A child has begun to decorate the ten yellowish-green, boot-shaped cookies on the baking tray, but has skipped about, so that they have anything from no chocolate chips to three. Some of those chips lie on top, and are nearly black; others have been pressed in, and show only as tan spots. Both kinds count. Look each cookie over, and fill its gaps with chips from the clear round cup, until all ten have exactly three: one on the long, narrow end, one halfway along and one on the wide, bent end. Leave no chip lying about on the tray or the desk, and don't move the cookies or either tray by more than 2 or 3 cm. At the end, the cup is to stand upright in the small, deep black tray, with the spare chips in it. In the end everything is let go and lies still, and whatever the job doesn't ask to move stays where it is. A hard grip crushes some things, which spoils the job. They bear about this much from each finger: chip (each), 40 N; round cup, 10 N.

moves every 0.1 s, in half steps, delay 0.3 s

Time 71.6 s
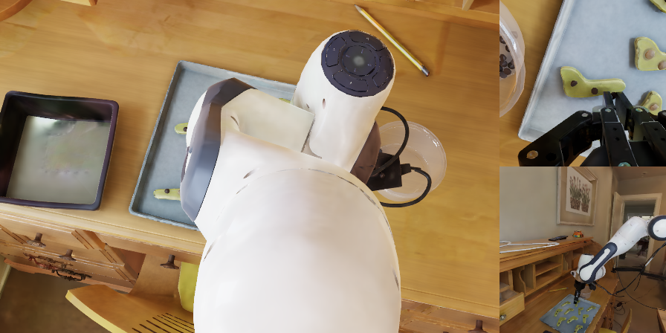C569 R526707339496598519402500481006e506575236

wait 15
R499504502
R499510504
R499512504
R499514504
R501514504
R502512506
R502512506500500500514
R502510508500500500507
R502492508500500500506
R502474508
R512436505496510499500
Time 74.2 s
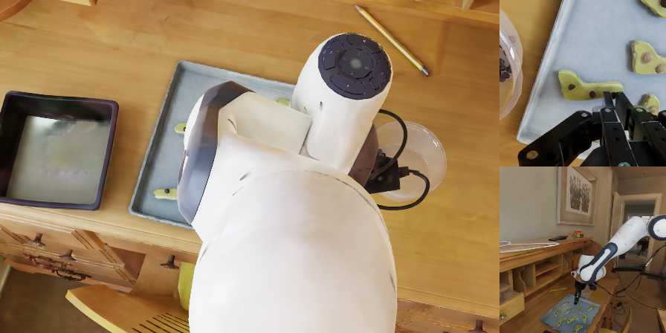C569 R526708339497598519402500482013e506574236

R521400502491518498500
R552390491484530501540
R576394482480536502540
R616432471474544503540
R646470464472550504540
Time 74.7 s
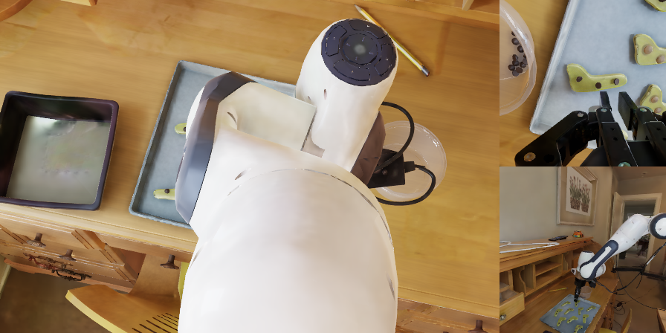C569 R529699339499599517401501489015e506572234

R649508468476544503533
R641532476480534504525
R595550491487520504516
R555556503491510505508
R518542513495502505500
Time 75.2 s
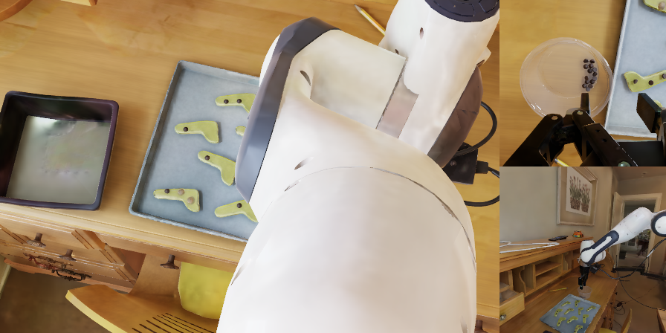C569 R554690331502600503401501517057e508570232

R499526517497500505500
R495510518
R492502517
R492500515500500506500
R493502512500500506500
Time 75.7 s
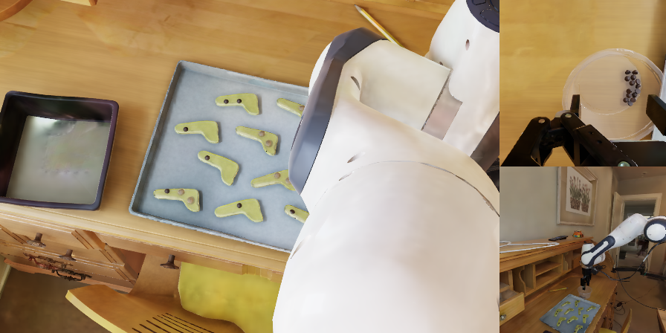C569 R562697330503600500402503521065e512576236

R493504510500500506500
R494504508
R497504505
hold
hold
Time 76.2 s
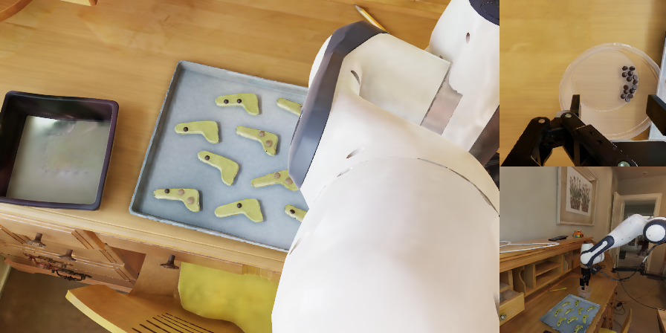C569 R561697331501600500402501521065e513577236

hold
hold
hold
hold
hold
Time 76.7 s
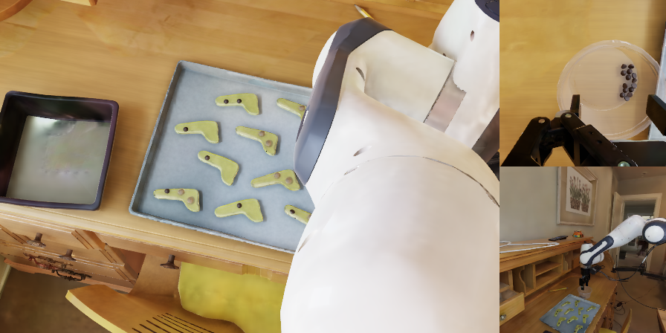C569 R561697332500600500402500522065e513578237

hold
hold
R499504498
R499510498
R501514498
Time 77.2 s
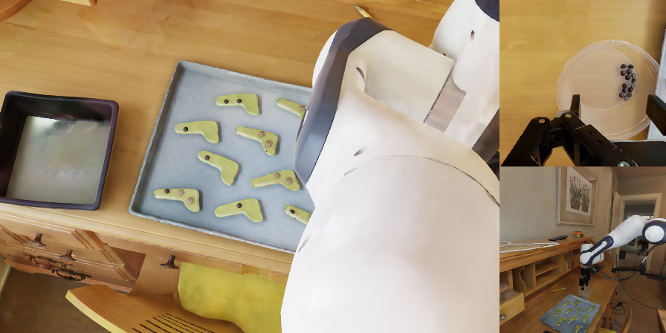C569 R561697332500600500402500521065e513578237

R501518498
R501522498
R502522499
R502524501
R503524503
R504522505
R506522507
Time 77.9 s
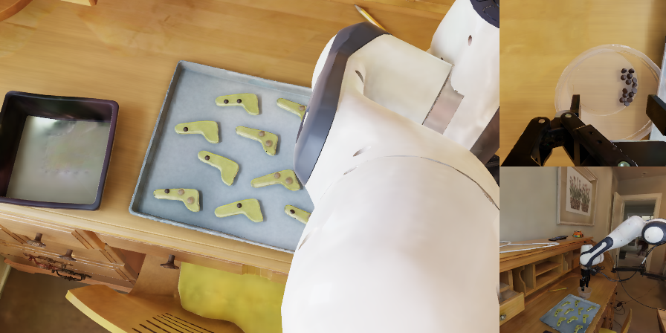C569 R560700331499600498402499521065e514579237

R506524507
R507522509
R507524509
R507524509
R507522509
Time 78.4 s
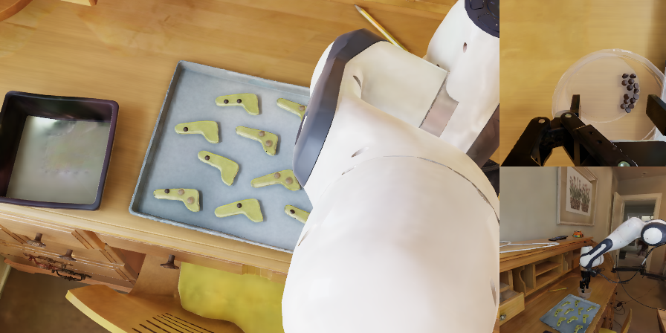C569 R560703330499600498402499521065e514580238

R507518509
R507516510
R507514510503500497507
R507514510503500497507
R507514510503500497505
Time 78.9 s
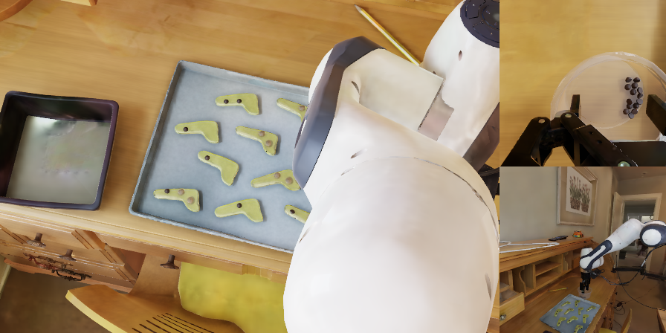C569 R560706330499600498402499521066e514581239

R507516510
R507518510
R507518510
R508518512
R508518512
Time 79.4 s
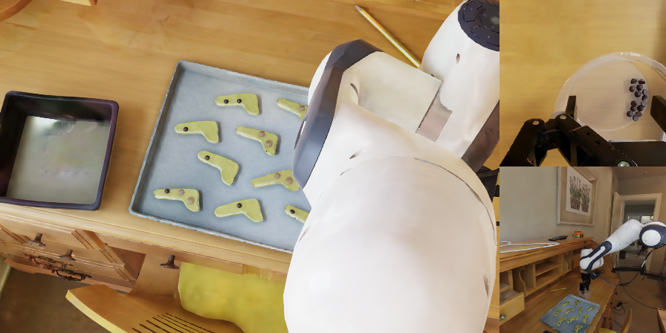C569 R560707330499600498402499521072e514582239

R508518512
R507518510
R507516510
R507516509
R507514509
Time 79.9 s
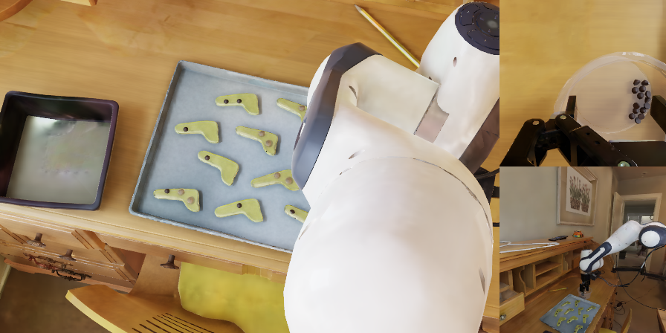C569 R560708330499600498402500520072e514583240

R505514509
R505512509
R507512509
R504512507
R504508505
R503506503
R502506501
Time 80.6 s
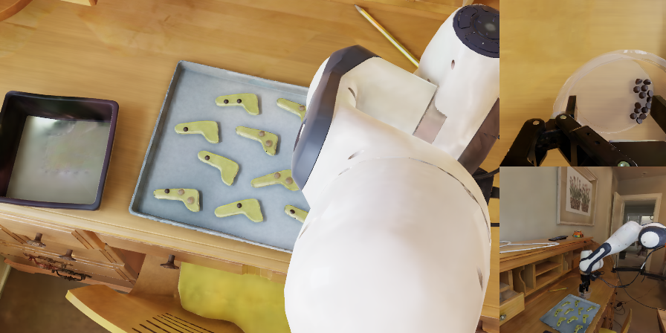C569 R561710331500600499402500520072e514584240

R502504499
R502506499
R502508499
R502508499
R501506498
R499506498
R499506498
R499506498
R499506498
R499506498
R499506498
R499508498
R499510498
R499510498
R499510498
R499510498
R499510498
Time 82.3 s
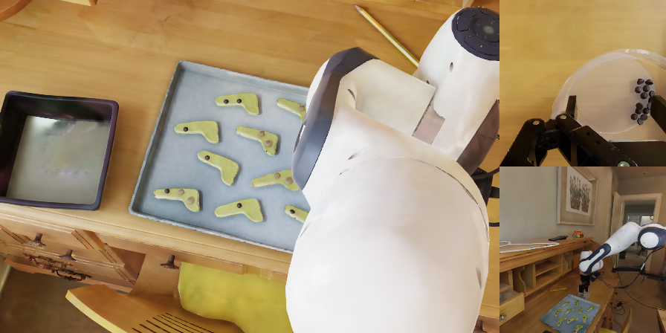C569 R561710332500600500402500521071e515584240

R499510498
R499510498
R499510498
R499510498
R499500498
R499492498
R499482498
R499474498
R501468496502502506500
R503462495503502510500
R506450492504500520500
R507438488503498526500
R502434487504498528500
R501434487503498526500
R492446488505498532500
R487460489507498540500
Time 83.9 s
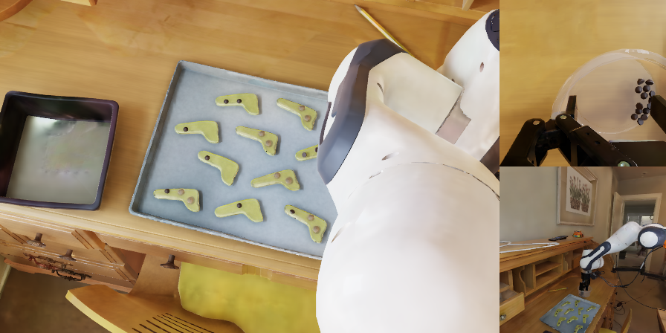C569 R564707332491600503403491522071e519584239

R487468489506496534500
R491474490502496522500
R488480495495496495500
R479482500491496476500
R477484500490496474500
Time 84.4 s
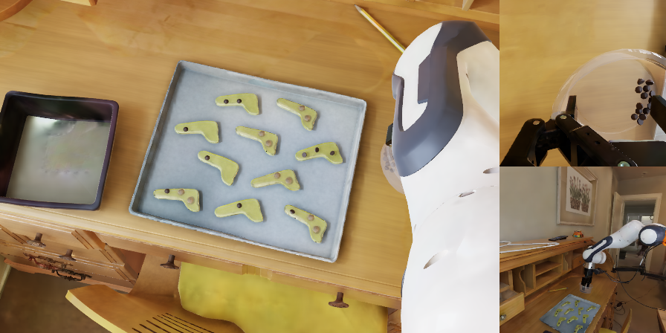C569 R565703331473596508406472521071e525583236

R482482495490500480500
R489482484492502486500
R504480476493502491500
R507480473493502491500
R505480474492502494500
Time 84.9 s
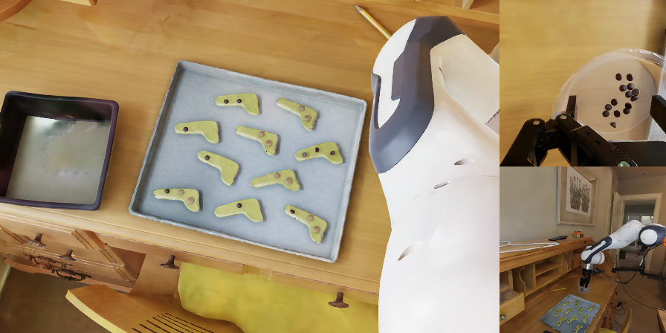C569 R562703334480598507404479519071e524583237

R498480478494502493500
R491482484
R488486489
R492494494
hold
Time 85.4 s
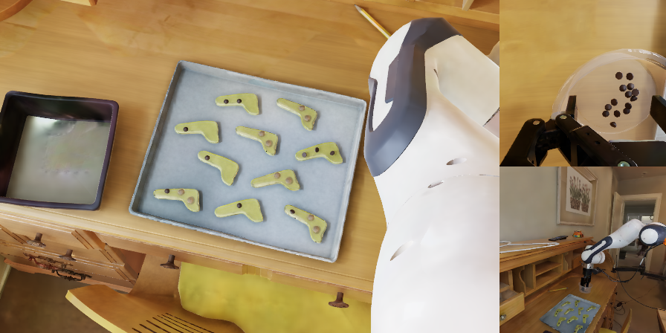C569 R564701331484599504404483520071e522582237

R504504499
R505506503
R504504505
R502502506
R502502508
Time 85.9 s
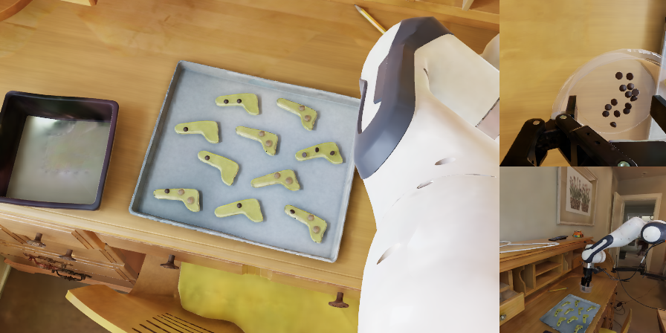C569 R563700330484599503404484521071e521580236

R502502508
R502502508
R502502508
R502502508
R502502506
R502504506
R502504506
R501504504
R501502504
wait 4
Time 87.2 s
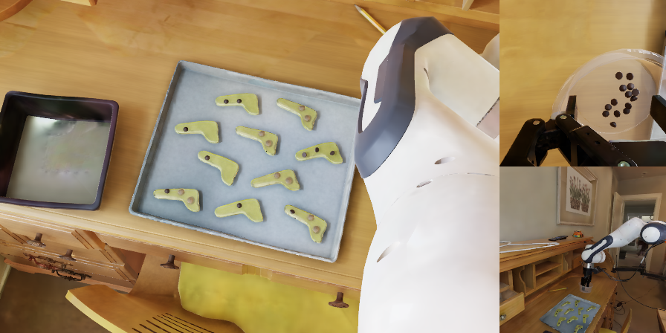C569 R563700331484599504403484521071e521580236

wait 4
R499500498499500502500
hold
R499500498497500503500
R499500498498500515500
R499500498502498529500
R502502501503500526500
R505502505503500518500
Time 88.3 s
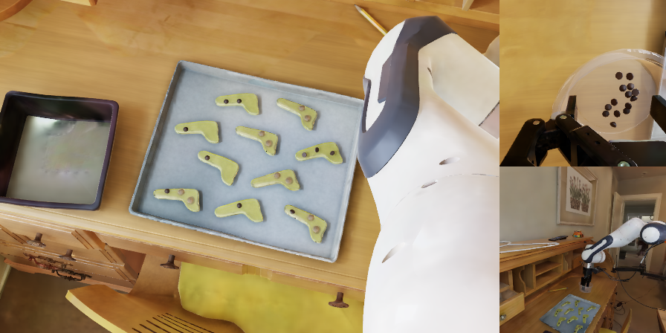C569 R563700330483598503404482521071e522581236

R500502506501500496500
R488502510498500478500
R484500509498500478500
R486500502496502480500
R493498491497504488500
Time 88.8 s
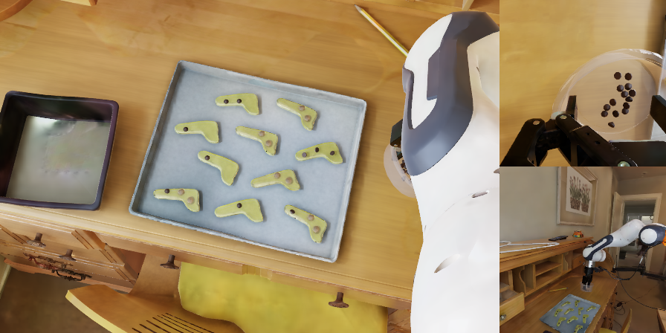C569 R565700330475597504405475520071e526583236

R504498484497506490500
R510496483498506492500
R508496483498506492500
R500496485496504495500
R495494489
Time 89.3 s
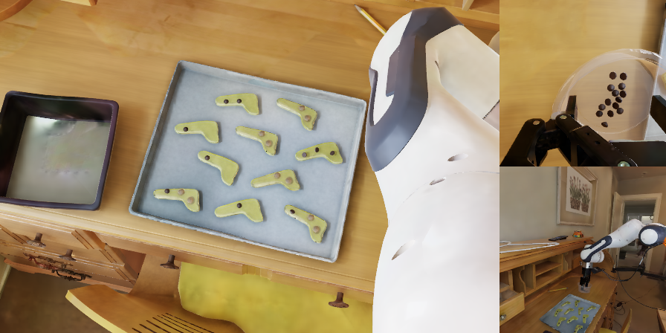C569 R563701333481598503404481519071e523583237

R492494494
R497496497
hold
hold
R502504501
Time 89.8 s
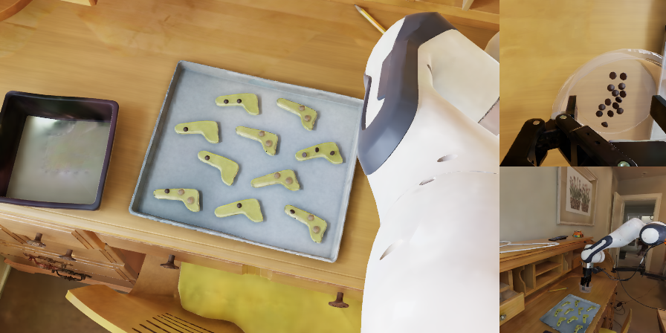C569 R563700331483599502404483521071e521581237

R501502502
R501502504
R501502504
R501502504
R501502504
R501502504
R501502504
R501502504
R501502504
R501502504
R501502504
R501502504
R501508504501500496500
R503512503500500492500
R503520503499500482500
R502528501497500474500
R498528499494502473500
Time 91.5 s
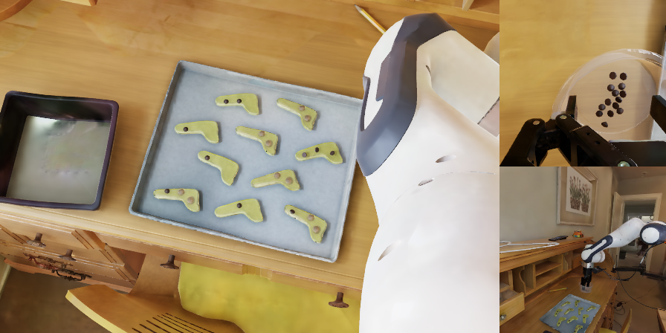C569 R564701331485599502403485520071e520581237

R496524493495502474500
R499526490495504483500
R502530487497504488500
R506528486498504492500
R509526487498504494500
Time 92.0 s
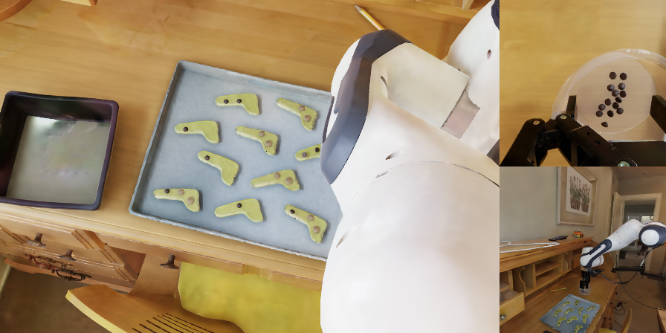C569 R563706332497600500402497519071e517583239

R505516488
R504508491
R502500493
R502498493
R502498493
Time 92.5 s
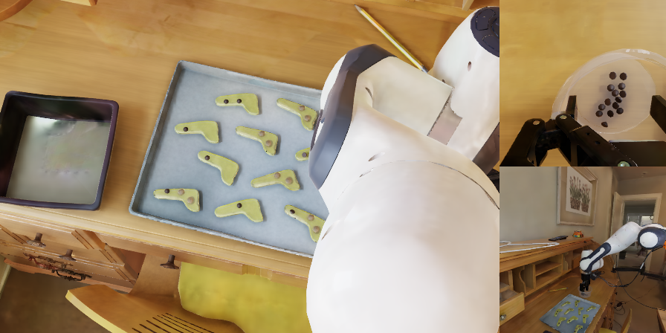C569 R564710331498600500402498520071e517585240

R502498493
R500498494
R498498494
R496498495
R496498495
R499498496
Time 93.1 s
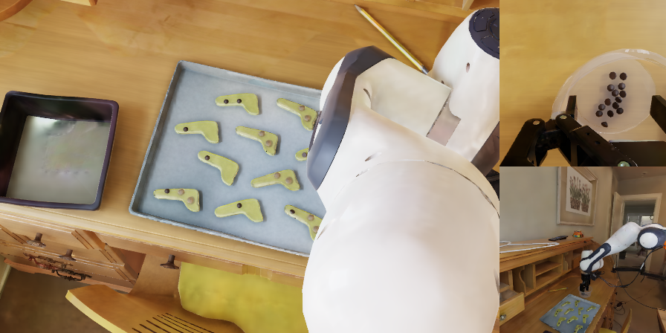C569 R564710331500600500402500521071e516585240

R499496496
R499496496
R497496497
R498496499
R498496501
hold
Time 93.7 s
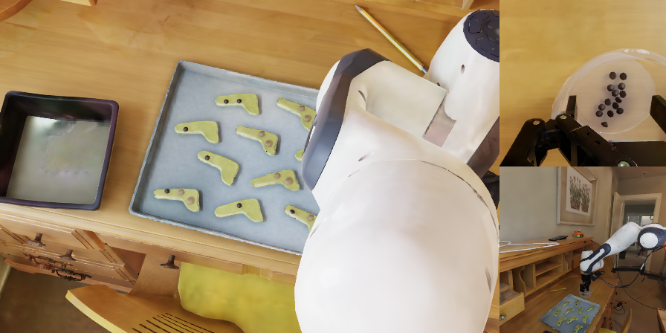C569 R564710330501600499402501521071e515584240

hold
hold
R498502501501500502488
R498502501501500502488
R498500501501500502491
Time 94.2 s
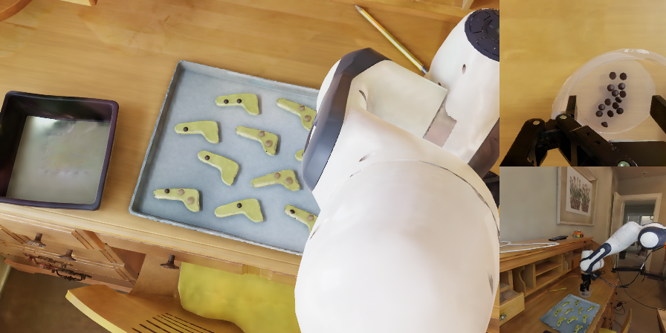C569 R564710330500600499402501521070e515584240

hold
hold
R500500500
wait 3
R500482500500500500460
R498466501500498500460
R496454501510480499460
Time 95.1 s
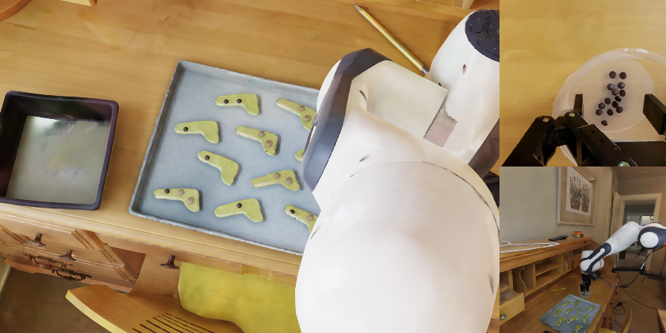C569 R564709330500600499402500521059e515583240

R494448500518462497468
R491452498527446499477
R489456497531438499486
R489462497532434503495
R491462496532432503500
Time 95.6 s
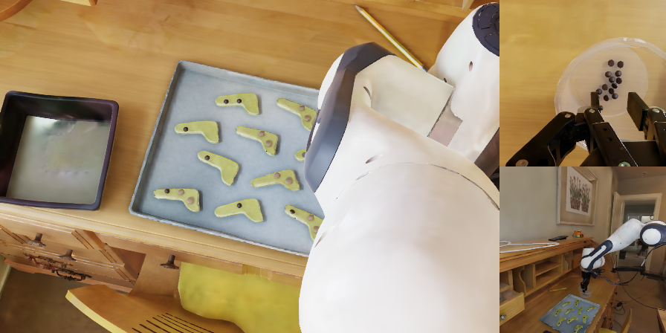C569 R564703333501600507400500508021e517579237

R492464500533432507500
R493466504534432509500
R494466514527446507500
R495466526520462505500
R495490524511478501500
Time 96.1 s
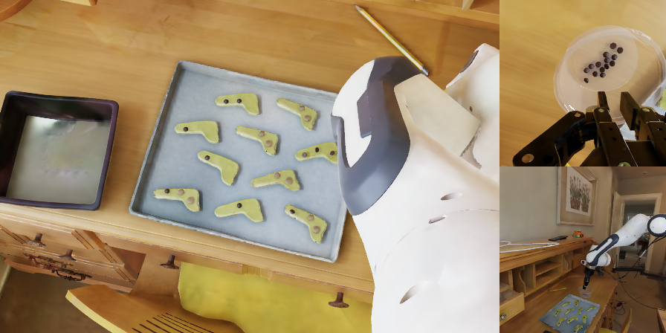C569 R561695334487595527407498464016e523572229

R492514521504486501500
R494522516502492501500
R502522514
R506520513
R510516514
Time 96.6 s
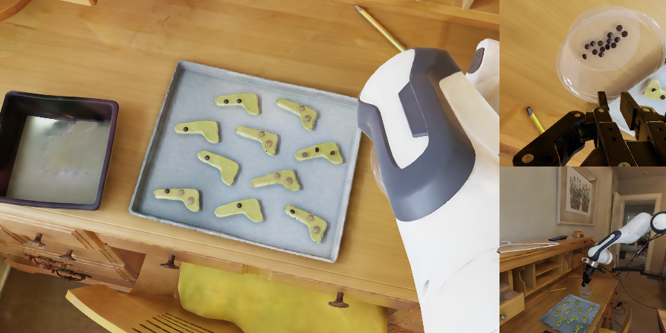C569 R560692336483593531412500452016e527570225

R510514514
R510514514
R510512514
R508510512
R507506509
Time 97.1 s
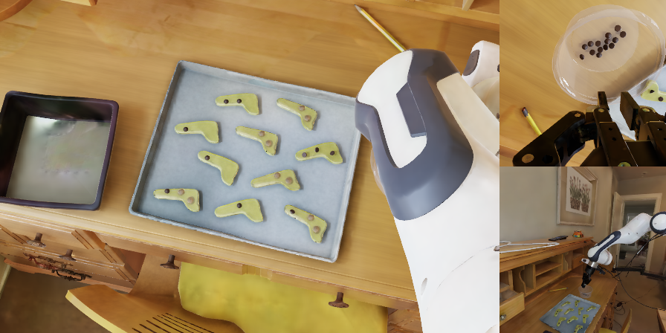C569 R560694336482593531413500452016e527571226

R504502505
hold
hold
R497496497
R497498497
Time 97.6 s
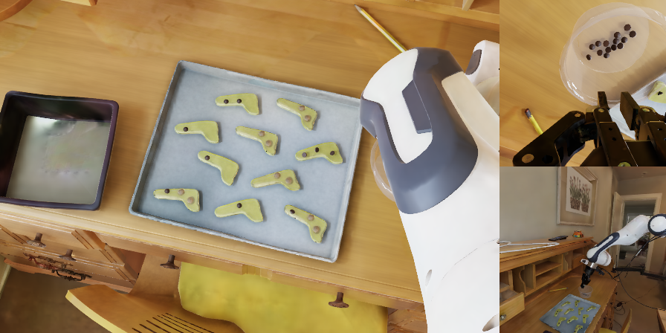C569 R561695338482593532413500451016e528573227

R497498497
R496498495
R497498497
R496498495
R497498497
R497498497
R497498497
R497498497
R499498496
R499498496
R499498496
R499510496498500499500
R498522494495500497500
R500546494490500495500
R503568495485502492500
R506574498487502491500
R507572504490502493500
R513558511494504493500
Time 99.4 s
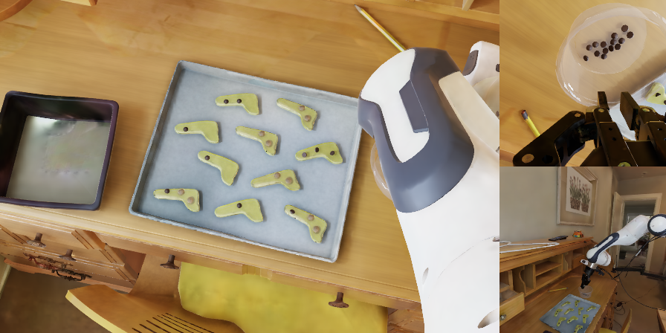C569 R560698336482594529413499450016e528574228

R519546515498504492500
R521532517500504492500
R520522519500504494500
R520516517500504494500
R518514518500504494500
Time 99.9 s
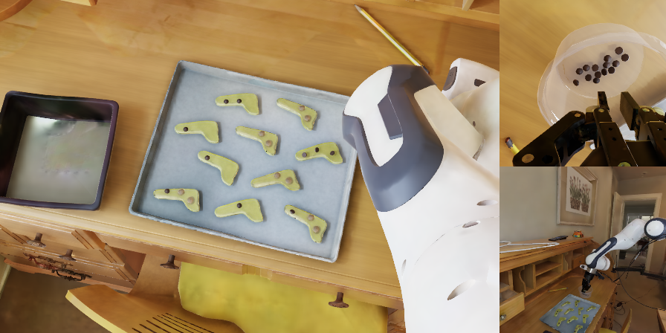C569 R558706334483595525413497450016e528578231

R517516516500504494500
R517516516500504494500
R515516515498502494500
R510512512
R506506507
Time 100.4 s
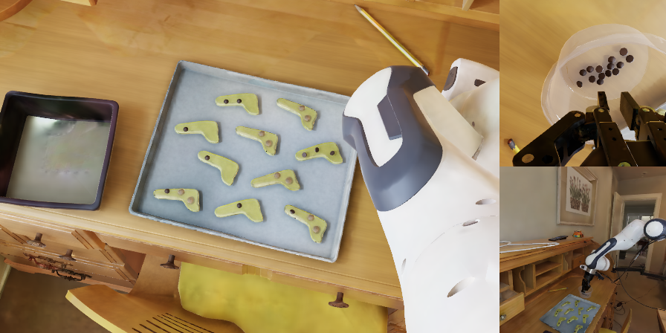C569 R560707335484595525413499451016e528579232

R503502503
hold
R501496498
R499496496
R497498497
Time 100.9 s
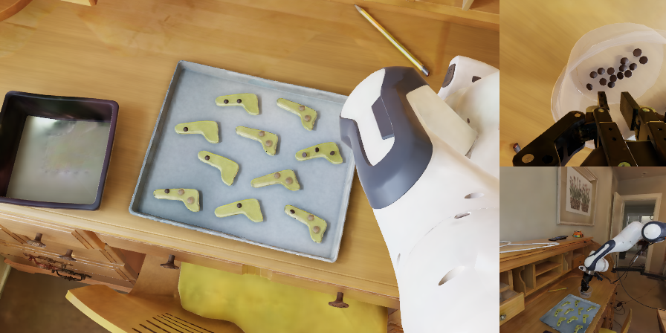C569 R561709337486596525413500451016e528581234

R497498497
R497498497
R497498497
R497498497
R497498497
R497498497
R497498497
R497498497
R497498497
R497498497
R497498497
R497500497
R497504497
R497506497
R497508497
R497508497
R498510499
R501508498
R503508495
R506506492
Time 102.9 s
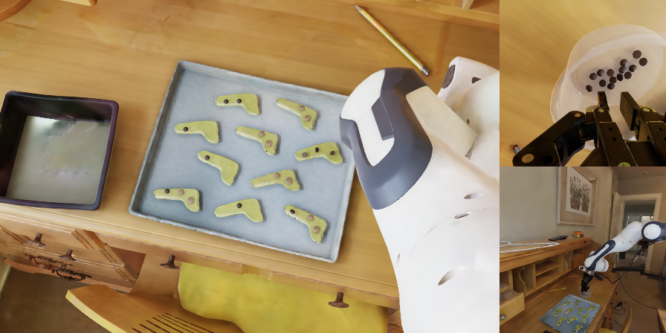C569 R561709336486596524413500451016e528581234

R508506491
R509504493
R509502495
R509504495
R509508495
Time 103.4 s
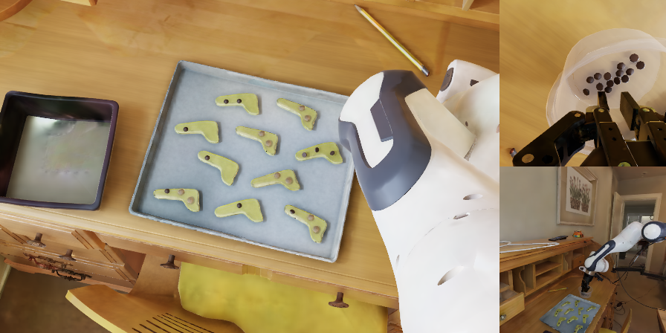C569 R560710336486596524413499451016e528581234

R507508496
R506506498
R504504501
R505504503
R505502503
R505502503
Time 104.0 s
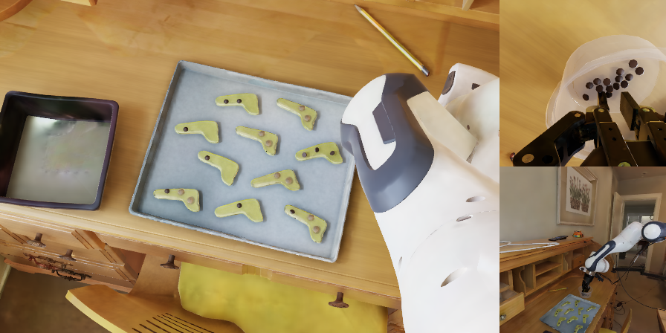C569 R561711335485596523412499452016e528581233

R502502501
hold
hold
R497502503
R497502505
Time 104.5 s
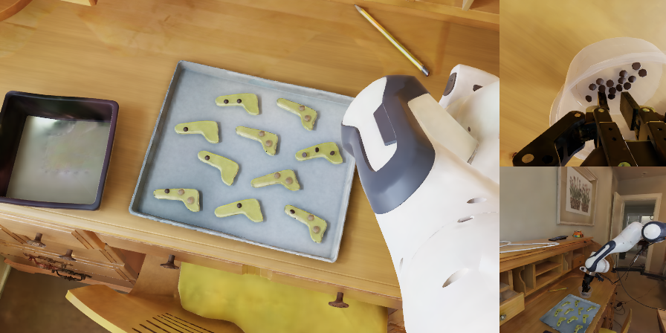C569 R562711335486596524413500451016e528581233

R497502505
R499502502
hold
hold
hold
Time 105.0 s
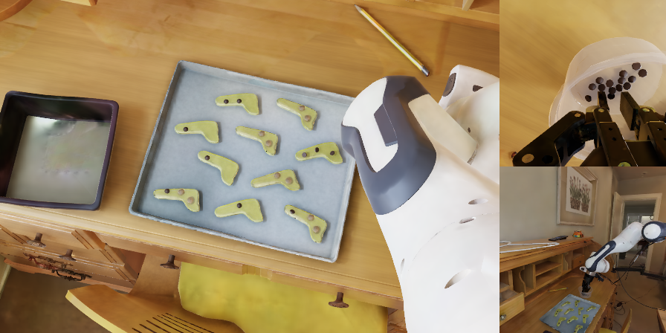C569 R561711335486596525413500451016e529581233

R501502504
R500502506
R500500506
R499500504
R499500504
R501500504
R501500504
R501500504
R501500504
R501500504
R501500504
R501500504
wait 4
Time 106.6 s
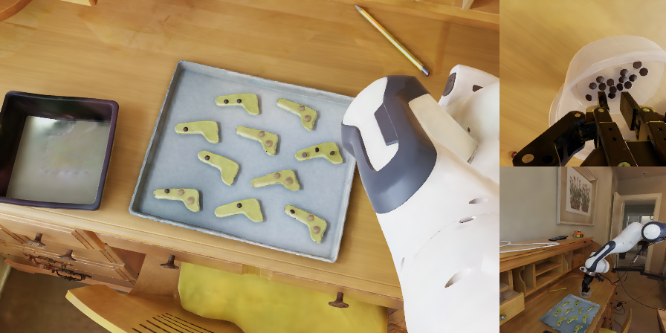C569 R561711335486596525413500451016e529581233

hold
R498500499500500500484
R498500499500500500484
R498500499500500500486
R498500499500500500494
R498500499500502500494
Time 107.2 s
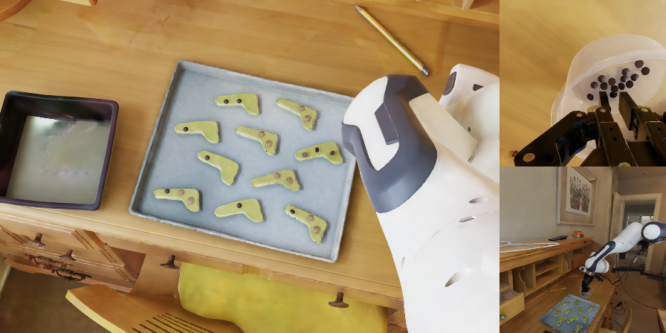C569 R561711336486596525413500451006e529582233

R499500498500502500494
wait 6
R499484498
R499466498
R499428498
R499392498
R473388506
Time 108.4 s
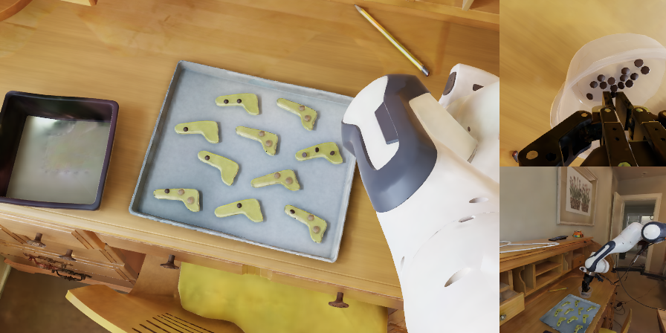C569 R561711336486596525413500451006e528580233

R449396512
R407436531489502499494
R376474546486506496494
R357506562483508492494
R353522575483510490494
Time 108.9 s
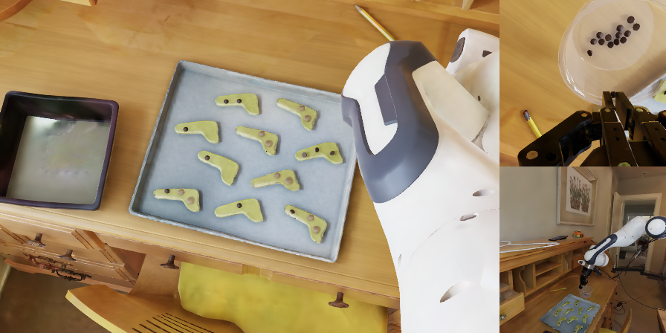C569 R556694342485595528412500452006e523576232

R368534584483510490494
R383546586485510490494
R424556570488506493494
R460564555492504494494
R495558535494502493494
